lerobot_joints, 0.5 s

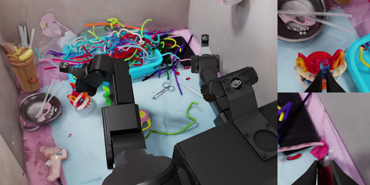R joints -20 1 -3 -83 13 -24 62, 521 -318 54, 58 -42 -70, -50 -86 11, 22. L joints 41 10 -14 59 -12 74 -73, 571 172 96, 39 40 -83, 83 -54 12, 6. Camera -147 288 929, 57 -28 -77, -43 -90 0
{"right_j1.pos": -19.6, "right_j2.pos": 0.9, "right_j3.pos": -3.2, "right_j4.pos": -83.2, "right_j5.pos": 13.4, "right_j6.pos": -24.0, "right_j7.pos": 61.7, "right_grip.pos": 22, "left_j1.pos": 40.8, "left_j2.pos": 10.4, "left_j3.pos": -13.6, "left_j4.pos": 59.3, "left_j5.pos": -12.3, "left_j6.pos": 73.8, "left_j7.pos": -72.9, "left_grip.pos": 6}

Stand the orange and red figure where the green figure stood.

{"right_j1.pos": -16.3, "right_j2.pos": -1.3, "right_j3.pos": 4.0, "right_j4.pos": -90.3, "right_j5.pos": 14.6, "right_j6.pos": -22.6, "right_j7.pos": 65.9, "right_grip.pos": 17, "left_j1.pos": 32.9, "left_j2.pos": 3.3, "left_j3.pos": -17.3, "left_j4.pos": 75.0, "left_j5.pos": -12.5, "left_j6.pos": 64.2, "left_j7.pos": -79.4, "left_grip.pos": 0}
